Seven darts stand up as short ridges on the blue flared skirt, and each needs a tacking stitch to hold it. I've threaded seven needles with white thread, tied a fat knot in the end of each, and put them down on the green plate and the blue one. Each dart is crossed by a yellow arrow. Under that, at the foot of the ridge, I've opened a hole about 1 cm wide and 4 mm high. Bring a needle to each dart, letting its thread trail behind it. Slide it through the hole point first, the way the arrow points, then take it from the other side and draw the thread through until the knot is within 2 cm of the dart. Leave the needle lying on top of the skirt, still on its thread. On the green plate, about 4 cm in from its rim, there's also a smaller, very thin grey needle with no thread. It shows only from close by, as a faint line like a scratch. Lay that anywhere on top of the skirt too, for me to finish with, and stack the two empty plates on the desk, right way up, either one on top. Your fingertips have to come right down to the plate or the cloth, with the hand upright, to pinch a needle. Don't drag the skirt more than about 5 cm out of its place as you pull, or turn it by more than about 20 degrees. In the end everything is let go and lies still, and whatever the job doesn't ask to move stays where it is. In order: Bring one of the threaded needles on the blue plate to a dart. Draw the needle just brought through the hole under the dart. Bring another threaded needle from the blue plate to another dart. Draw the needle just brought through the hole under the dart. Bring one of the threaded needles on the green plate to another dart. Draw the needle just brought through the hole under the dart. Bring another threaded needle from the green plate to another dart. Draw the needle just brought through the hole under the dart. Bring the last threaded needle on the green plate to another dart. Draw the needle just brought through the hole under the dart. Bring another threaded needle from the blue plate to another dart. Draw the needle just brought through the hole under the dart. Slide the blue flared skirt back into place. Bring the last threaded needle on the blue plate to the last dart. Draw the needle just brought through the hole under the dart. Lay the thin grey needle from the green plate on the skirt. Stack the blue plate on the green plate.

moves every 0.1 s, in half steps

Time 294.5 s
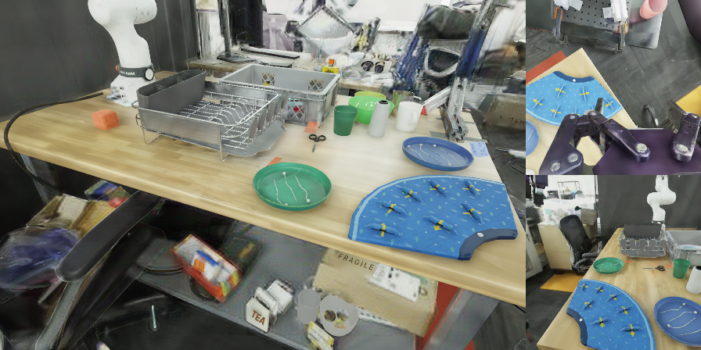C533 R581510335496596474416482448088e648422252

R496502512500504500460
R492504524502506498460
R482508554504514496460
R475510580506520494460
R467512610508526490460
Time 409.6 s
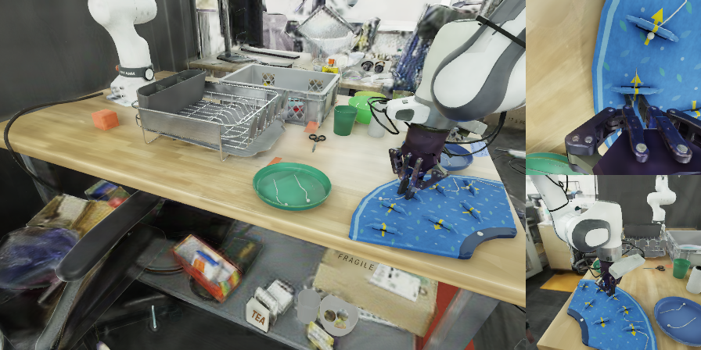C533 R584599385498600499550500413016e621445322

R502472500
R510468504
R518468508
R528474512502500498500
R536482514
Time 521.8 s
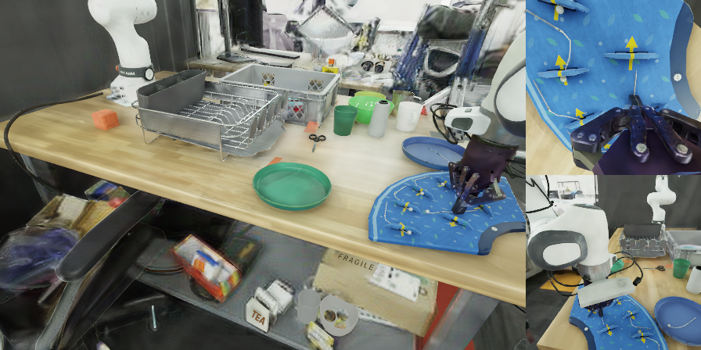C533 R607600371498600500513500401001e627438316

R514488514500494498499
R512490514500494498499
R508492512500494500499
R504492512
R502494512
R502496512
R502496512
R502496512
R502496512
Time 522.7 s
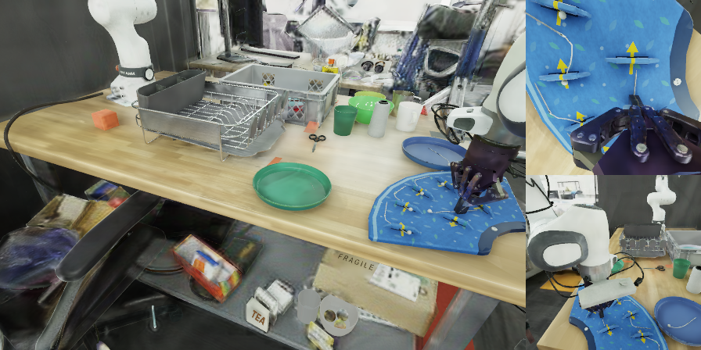C533 R608600371499600500514500401001e627438316

R502496512
R502496512
R504496508
R504496504
hold
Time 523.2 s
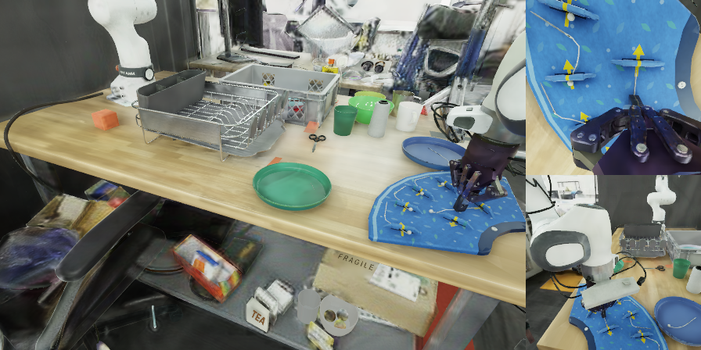C533 R609600373498600501516501401001e628439317

R498496498
R496496496
R496498496
R498498496
hold
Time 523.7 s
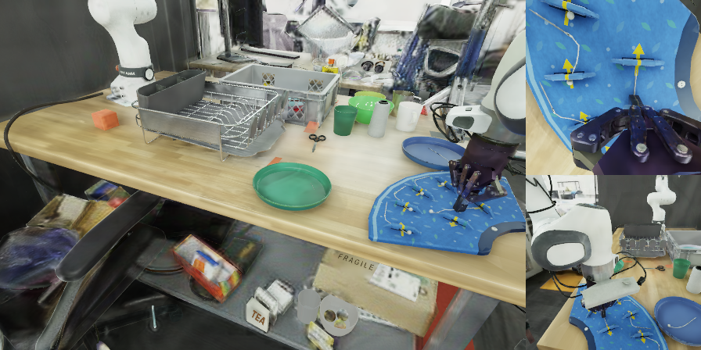C533 R608600373498600500517500401001e628439317

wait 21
R502500502
R504500504
R508500504
R514500506
R520500506
R524500506
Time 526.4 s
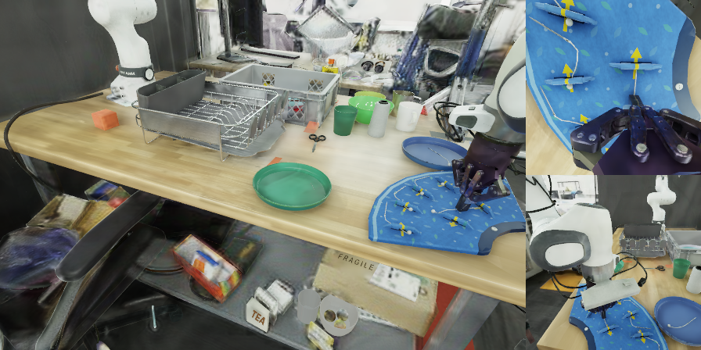C533 R610599373498600500515500401001e629438317

R528500506
R528500506
R528500506
R528500504
R526500504
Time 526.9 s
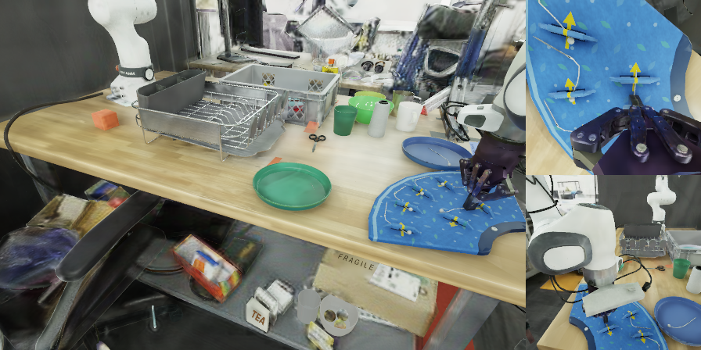C533 R614599374498600500514500401001e631438317

R524500504500494500499
R520498504500494500499
R516498502500494500499
R512498502500494500499
R508500500498494500499
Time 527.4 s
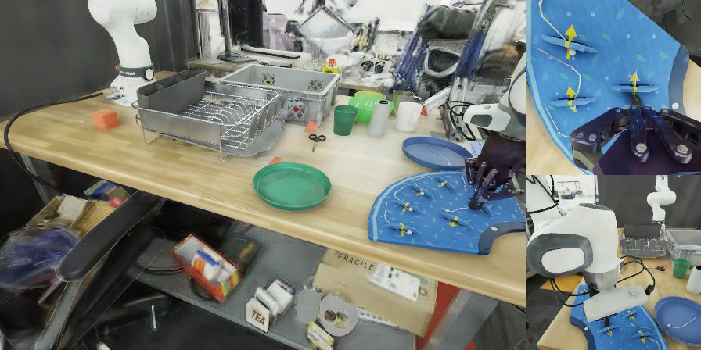C533 R618599375498600500514500401001e632438317

R506500500
R504500500
R504498502
R504498502
R504498502
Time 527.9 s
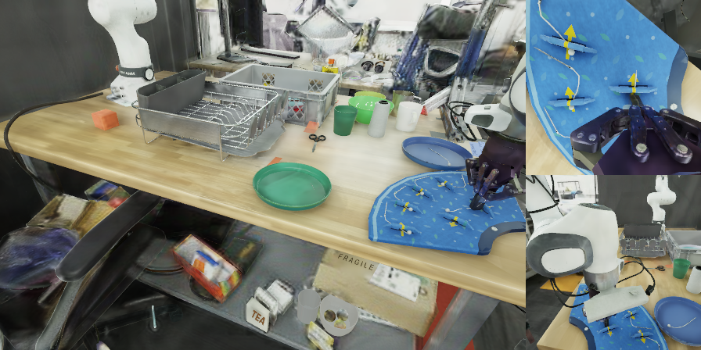C533 R618599374498600499515500401001e633438317

R502500504
R502500504
R500500504
R500500504
R500500504
R500500504
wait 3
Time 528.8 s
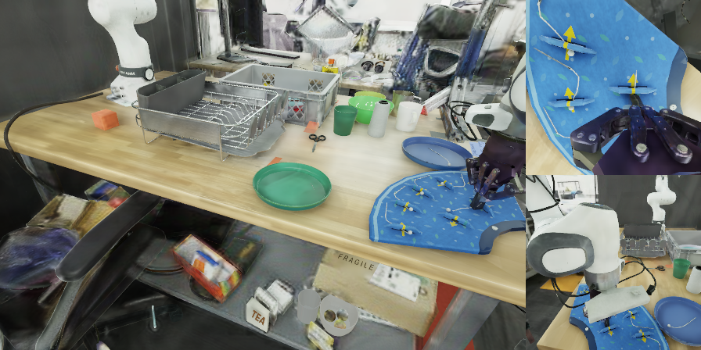C533 R618599374498600499516499401001e633438317

hold
R500500500502500498515
R500500500502500498515
R500496500500500500513
R500492500
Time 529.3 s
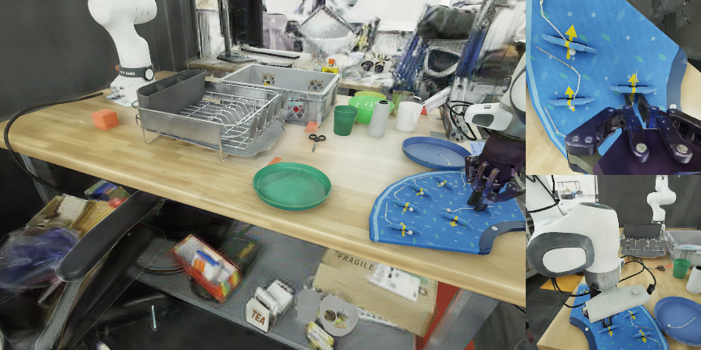C533 R618599375498600499517500401016e633438317

R502482500
R502474498
R510474498
R518474498500502498500
R530484496
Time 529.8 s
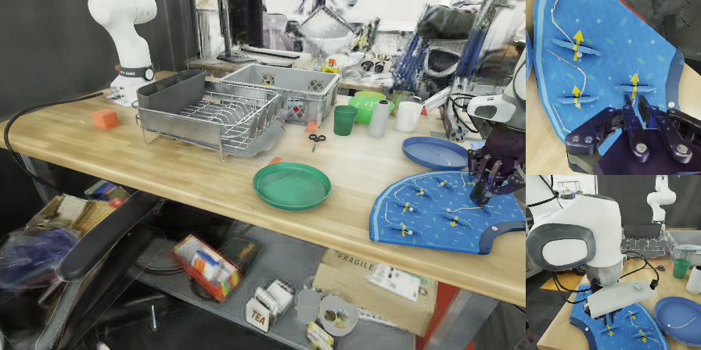C533 R619595376499600500517500401016e634436314

R540492494
R546500492
R548504492
R540510490
R530514490
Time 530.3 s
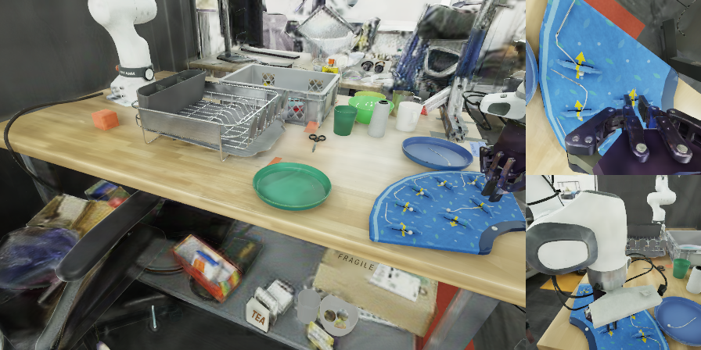C533 R626594377499600500516500401016e636435314

R518518490
R510522490
R506526490
R504530492
R504532494
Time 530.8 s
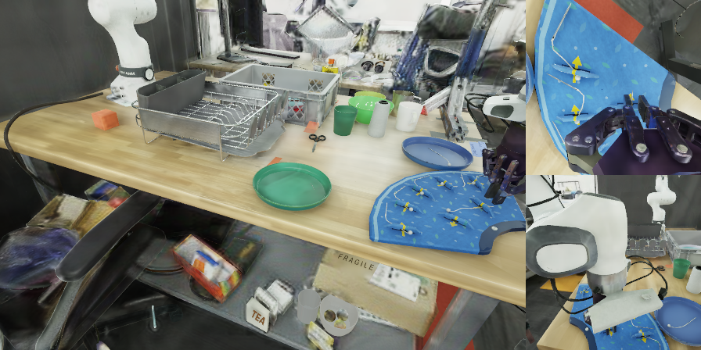C533 R627595376499600499516499401016e636436314

R504532496
R504530500
R504528502
R504524502
R504522504
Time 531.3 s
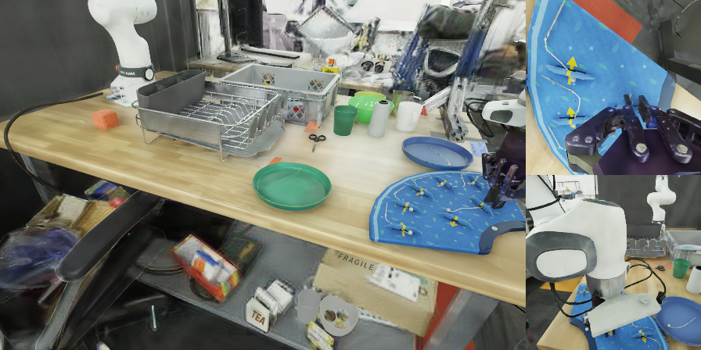C533 R627597375499600498516498401016e637437316

R504520504
R504518504
R502518504
R502518504
R500514502
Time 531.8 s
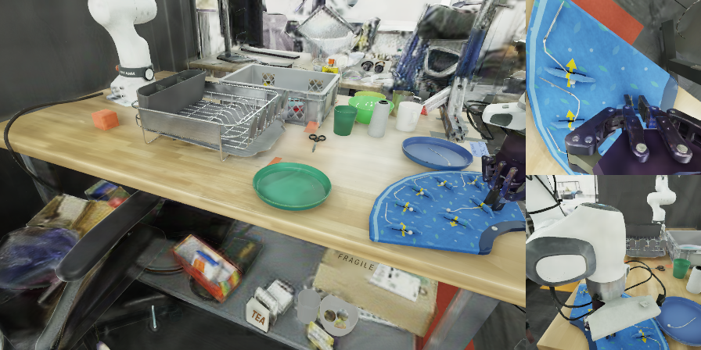C533 R628599375499600499516499401016e637438317

R500508502
hold
hold
hold
hold
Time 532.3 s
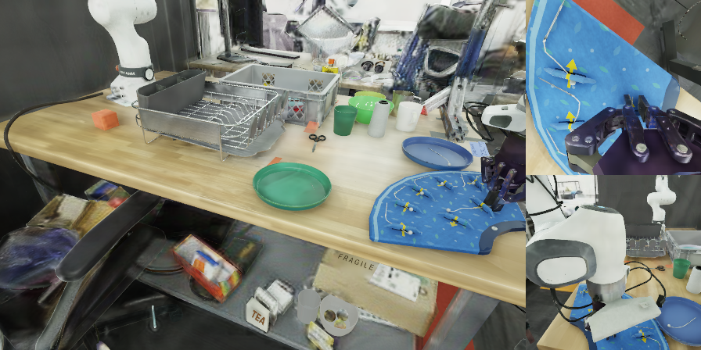C533 R628600376499600500516500401016e636438318

hold
hold
R500500500500500498484
R500500500500500498484
R500500498500500498487
hold
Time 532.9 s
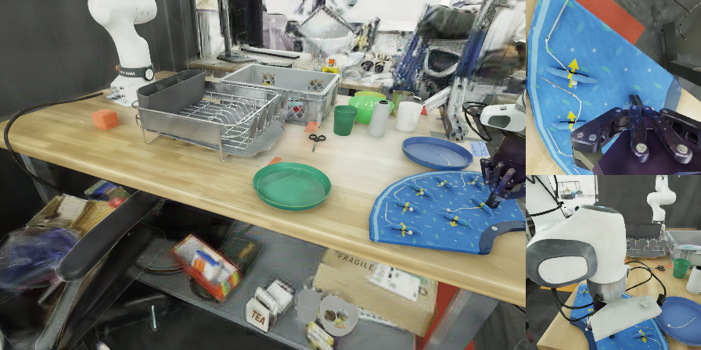C533 R628600376500600500517500402001e636439318

R500500496
R500500496
R504500496
R508498496
R516498500500498500499
R526498502500494500499
R534498508500486500499
R540498514500482500499
R532500512498484500499
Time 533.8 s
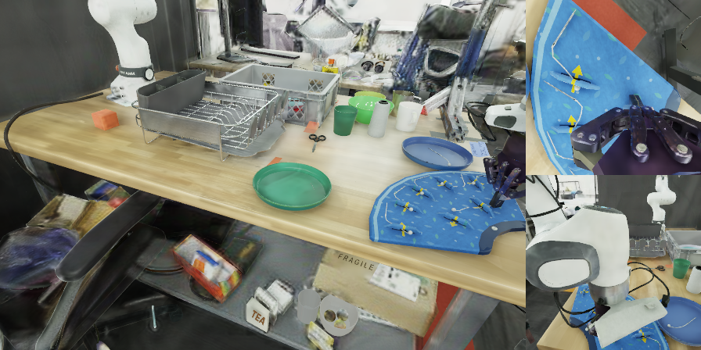C533 R632600378501600501524501403001e637439318

R526504512498486502499
R520508508498488502499
R518506508496488502499
R516506504496492502499
R516506504496492502499
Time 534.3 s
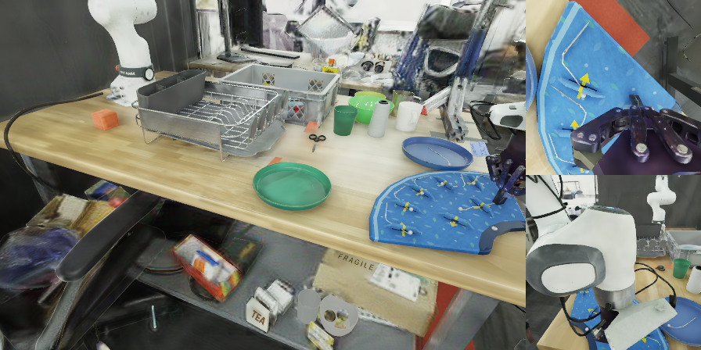C533 R635600380500600502530501405001e639439319

R518504504496494500499
R516504502496496500499
R514504500
R514504498
R512504496
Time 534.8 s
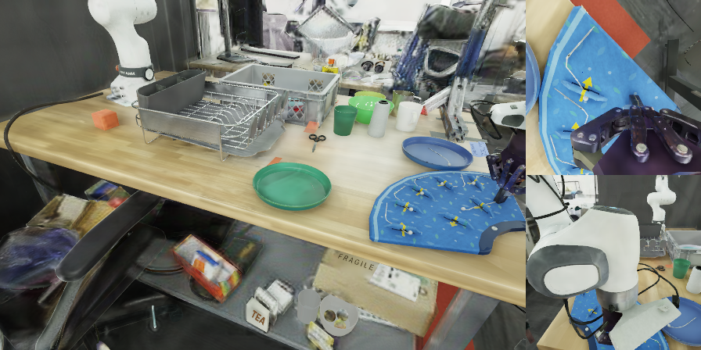C533 R636600381501600502533502405001e640440319

R512502496
R510500494
R510500494
R500500500500500500499
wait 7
R500498500
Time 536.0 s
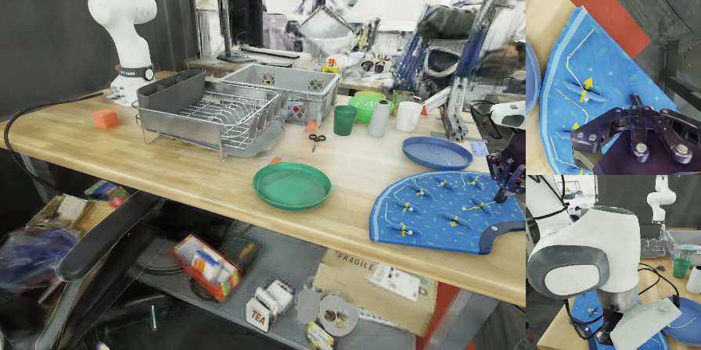C533 R636600382501600502533502406001e641440319

R502494500
R504492506498506502499
R508492510498510502499
R512492518496514502499
R514492520496518502499
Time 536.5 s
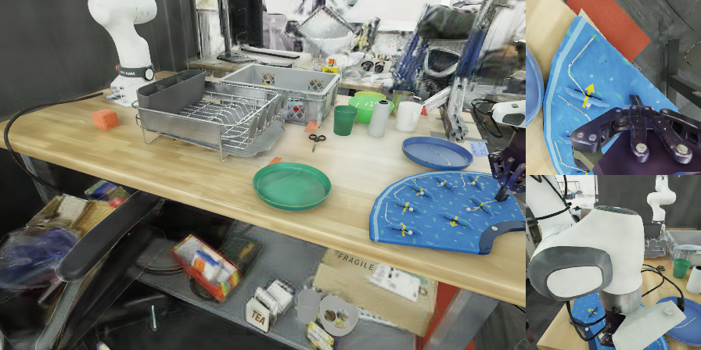C533 R638600383501600502530502405001e641440320

R514492524494520502499
R514492524496522502499
R512494522496520502499
R510494520496518502499
R506494512496512502499
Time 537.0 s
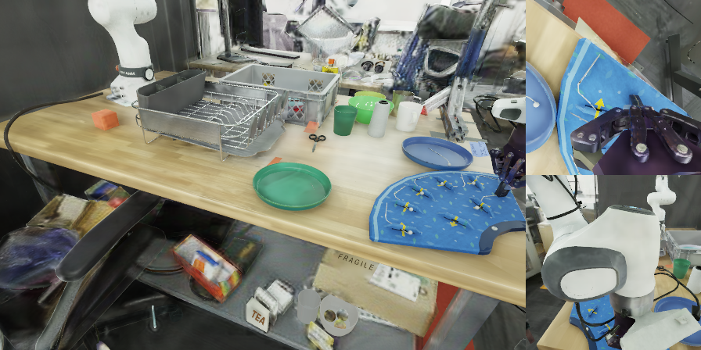C533 R641600388501600501519501402001e643442321

R504492508496508502499
R500492502496506502499
R500492500
R498492498
R498492498
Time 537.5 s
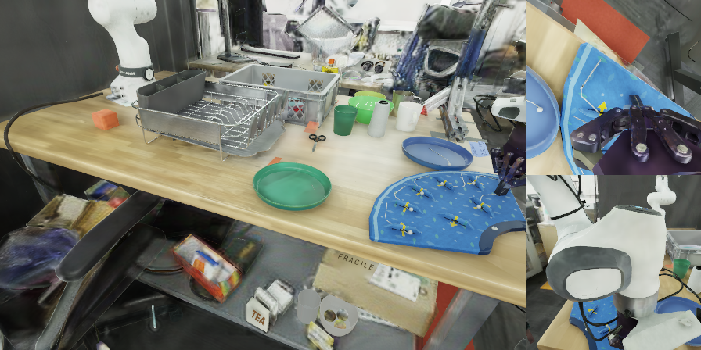C533 R641600388500600500516500401001e643442322

R498492498
R498492498
R498494498
R496494498
R496494498
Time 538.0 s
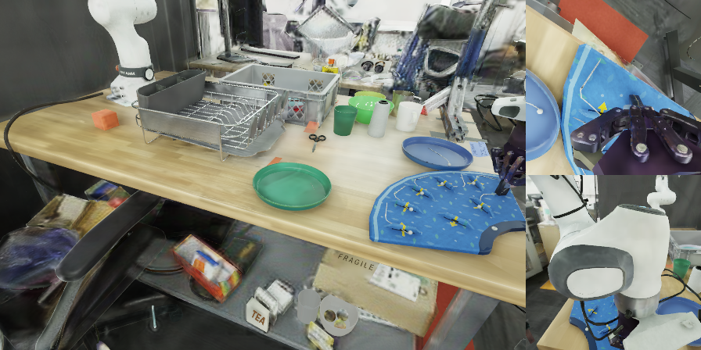C533 R641600388500600499515499401001e643442322

R498494498
R498494498
R500494498
R500494498
R502496496
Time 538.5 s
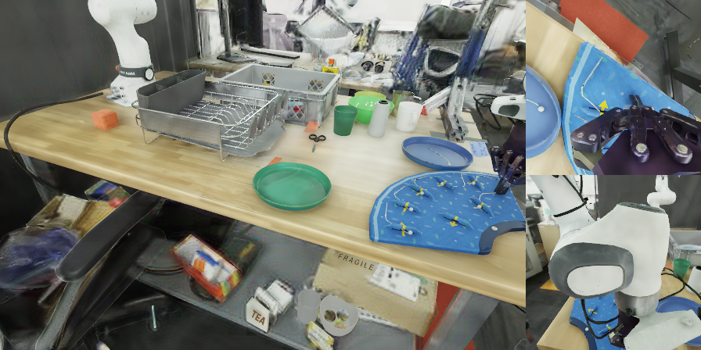C533 R641599389500600499516500401001e642442321

R500498496
R500500496
R500502496
R500502496
R500500496
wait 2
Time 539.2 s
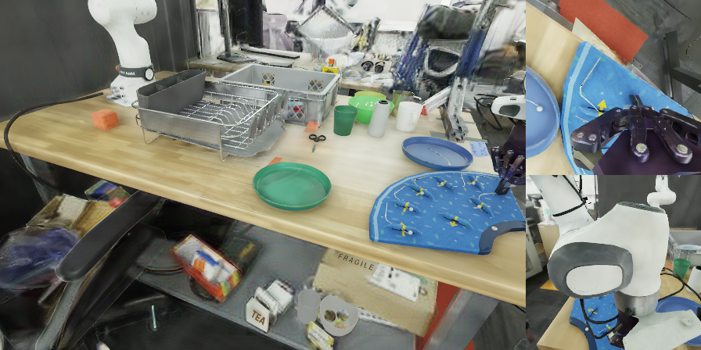C533 R641599388500600499516499401001e642442321

hold
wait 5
R500502500502500500524
R500502500502500500524
R500494502502500500522
R500488502502500500511
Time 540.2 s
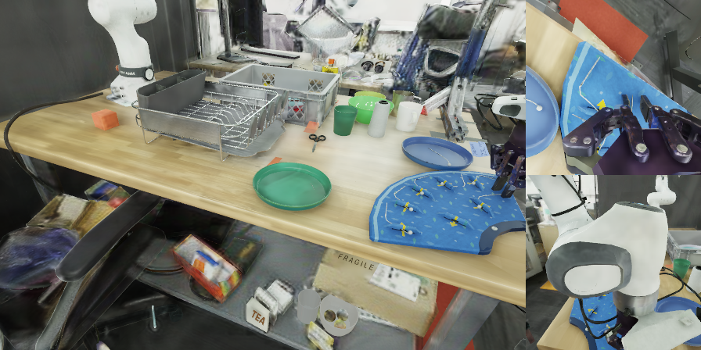C533 R641599388500600499516499401023e642441321

R488476494502508500500
R476466486500516500500
R448464468500534500500
R424466453500550498500
R402476435498566498500
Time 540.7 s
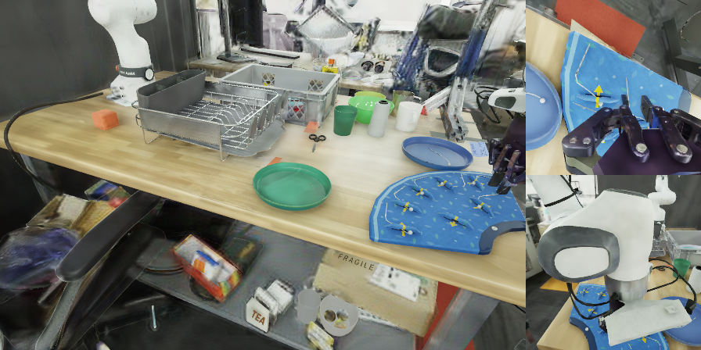C533 R635595386499600500503500400024e639438317

R387484425500576498500
R381490423500582498500
R383494423502584498500
R396496431502580500500
R406498437502574500500
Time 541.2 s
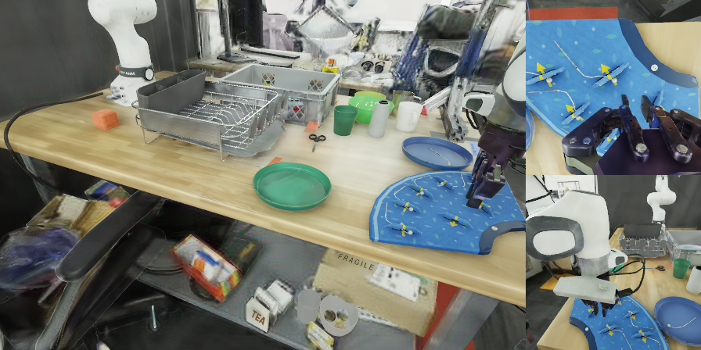C533 R610593370500600499452499412024e626434309

R432502454502560500500
R452504468502546498500
R476508486502530498500
R492510498502518498500
R502510506502510500500
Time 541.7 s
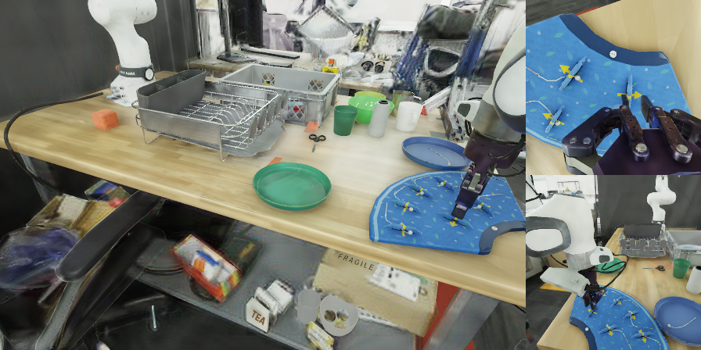C533 R601594363500600500434500425024e620433307

R504510510502508500500
R504510510
R504510508
R502510508
R502510508
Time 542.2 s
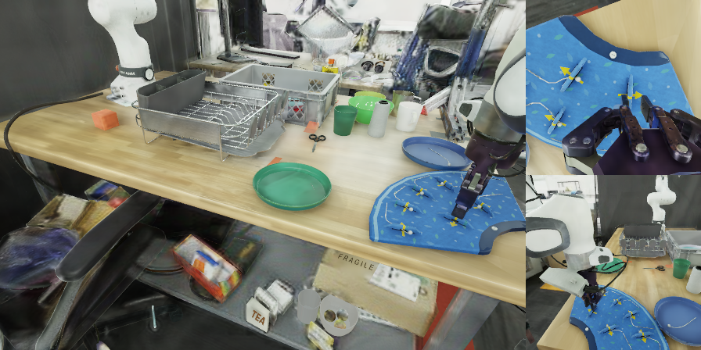C533 R601594363500600500432500426024e620433306

R502510508
R502510508
R500508506
R498506506
R496502506
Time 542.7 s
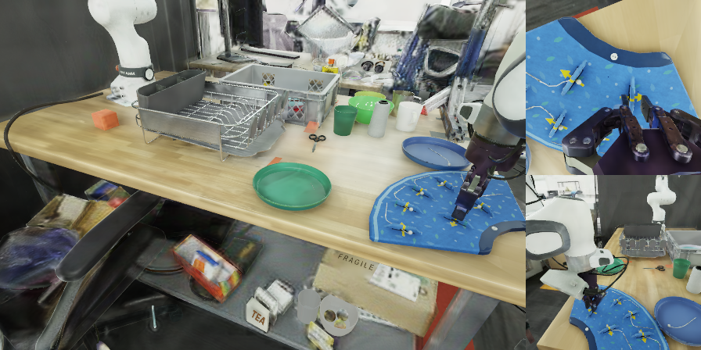C533 R602595364500600500431500428024e620434308

R496500506
R498498504
hold
hold
hold
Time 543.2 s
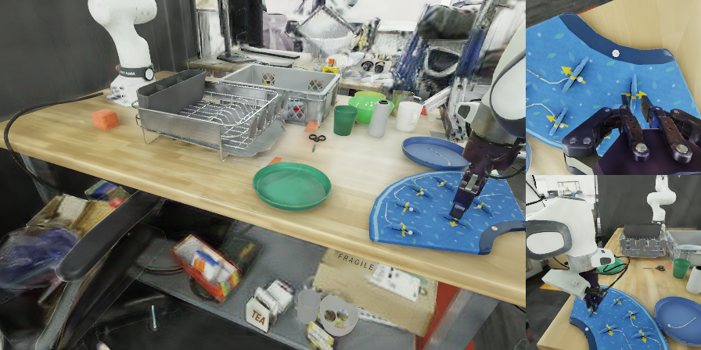C533 R601595365500600501431500428024e619434308

hold
R500502496
R500504496
R500508494
R498512494
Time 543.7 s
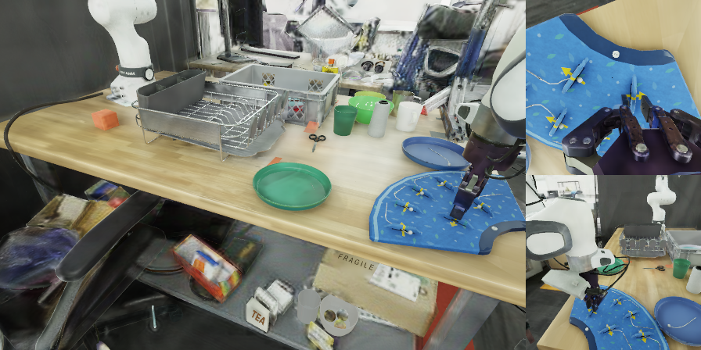C533 R602596365500600501431500427024e619435308

R498514494
R498516496498498500500
R498516500
R498514504
R498510504
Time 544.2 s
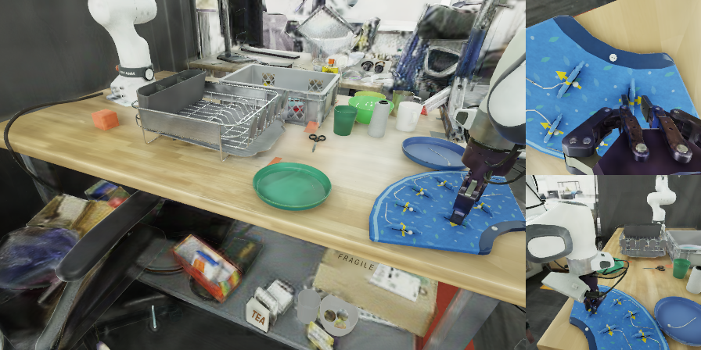C533 R602598363500600499431499427024e619436310

R498508504
R498504504
R498504504
R498502504
R498502504
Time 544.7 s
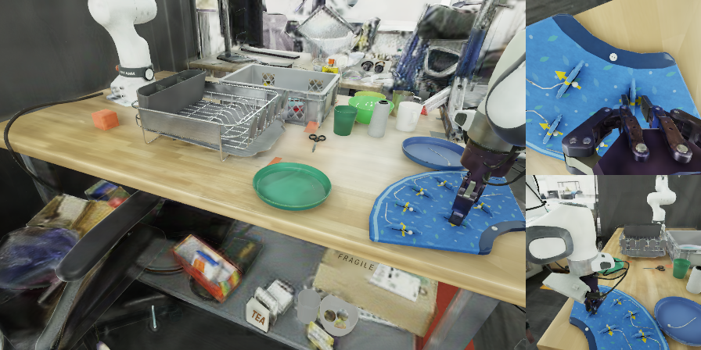C533 R602599363500600499431499427024e619436311

hold
hold
hold
R500500500500500500476
R500500500500500500476
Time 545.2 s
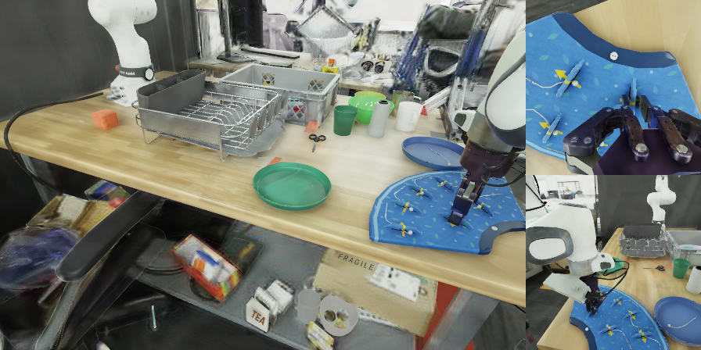C533 R601599364500600499432500427016e619437311

R500500500500500500479
R500498500500500500490
R500498500500500500493
R500498500500500500493
R500498500500500500493
hold
R498498498
R496498498
R492498498500504500493
R486498496
R480498494500506500493
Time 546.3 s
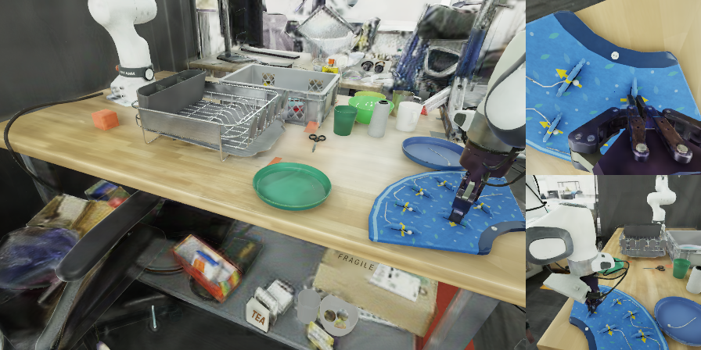C533 R601599364500600500432500427007e618437311

R474498494500508500493
R470500494500510500493
R468500494500512500493
R468500494500512500493
R470500496500512498493
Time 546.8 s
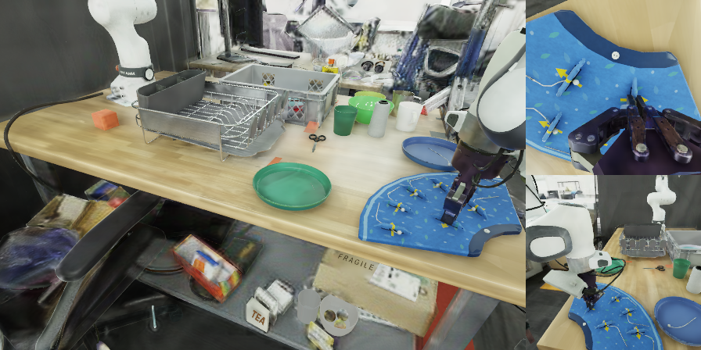C533 R596599363500600500429500429007e616437310

R474498496500512498493
R478498496500510498493
R482500498500510500493
R488500498500508500493
R494500500500508500493
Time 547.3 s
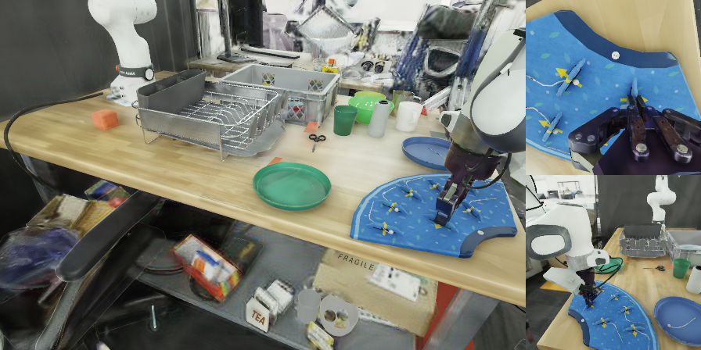C533 R593599362500600500427500431007e614437309

R494500500500506500493
R494500500
R496500500
R494500500
R496500500
hold
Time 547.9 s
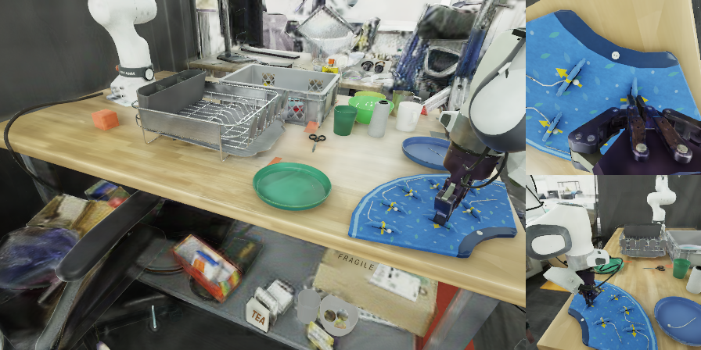C533 R592599362500600500426500433007e614437309

hold
hold
hold
hold
R502500500500500498514
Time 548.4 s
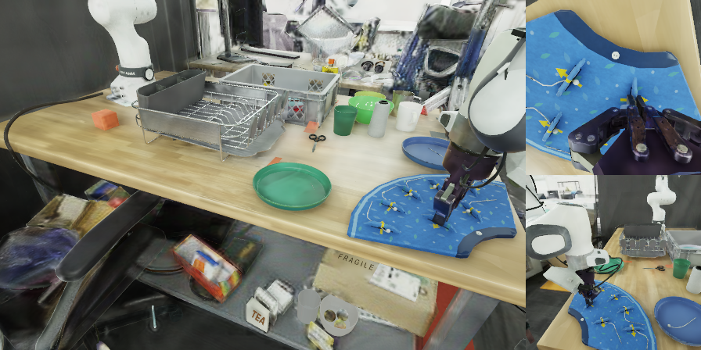C533 R592599362500600500426500433007e614437309

R502500500500500498509
R502500500498500500508
hold
hold
hold
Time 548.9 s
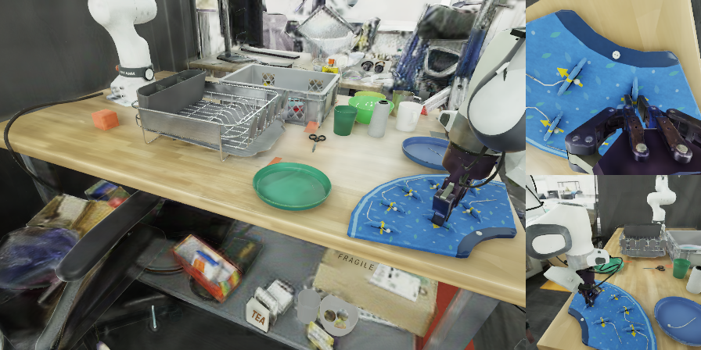C533 R592599362500600500425500433016e613437309

hold
hold
hold
hold
hold
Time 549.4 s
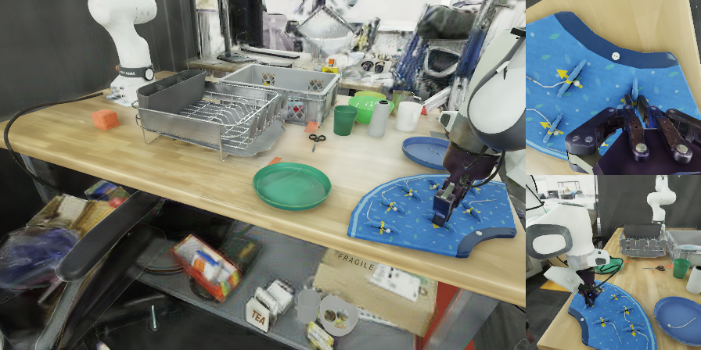C533 R592599362500600499425499434016e614437309

R502492504500502500500
R504484508500508498500
R510470518502522498500
R514456528502536498500
R520448538502556500500
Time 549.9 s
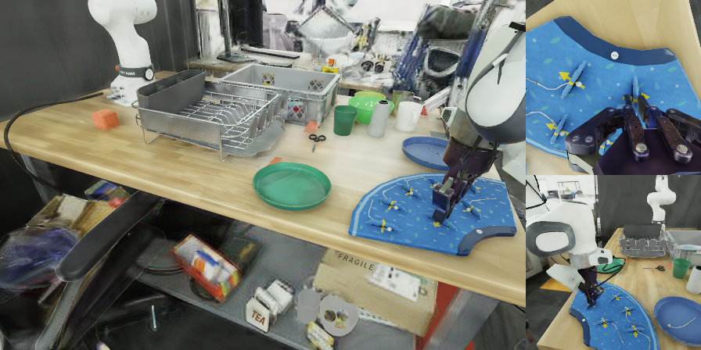C533 R594597365501600499419500442016e614437309

R524446548502568500500
R530456558502584500500
R532470564502596500500
R535482574500610500500
R537490582500620500500
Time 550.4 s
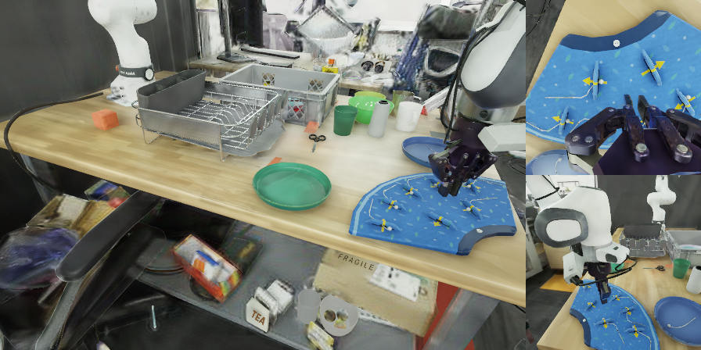C533 R601591377499600499400499494016e615436308

R543500594500630498500
R547506602500636498500
R549510610500642496500
R551512614500646496500
R551512618500650494500
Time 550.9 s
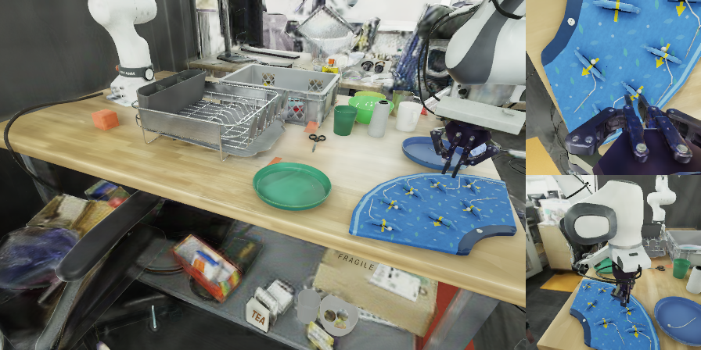C533 R610589395498600499432499573016e611441313

R551512622500652494500
R551510622500650494500
R551510622500648494500
R551510618500644494500
R549510616500638494500
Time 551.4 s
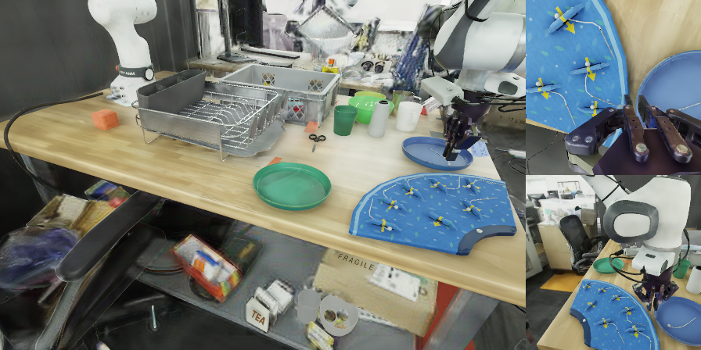C533 R620590414497600499520501598016e605453322

R547510610500630494500
R543510606500622494500
R541510596500610494500
R539508590500602494500
R533508578500586496500
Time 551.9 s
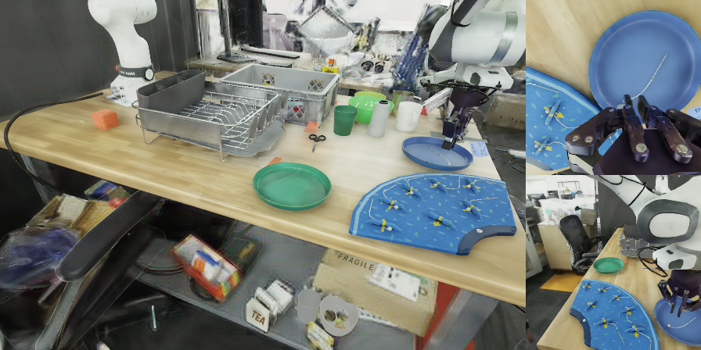C533 R628591430498600499580502560016e604465330

R527510570502574496500
R518514556502558496500
R512516546502544496500
R506518532502530496500
R502518524502518496500
